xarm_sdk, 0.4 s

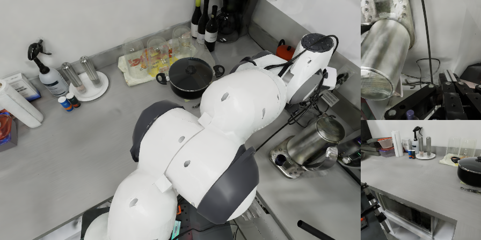R 415 -613 305, 10 -31 -95, 95 32 -1, 0. Camera 21 -120 971, 49 -7 -87, -15 -99 -1
arm.set_servo_cartesian([415.1, -613.5, 305.3, -179.5, 18.9, 109.0])
arm.set_gripper_position(0)

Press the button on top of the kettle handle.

arm.set_servo_cartesian([377.1, -658.3, 311.7, -179.9, 19.7, 104.8])
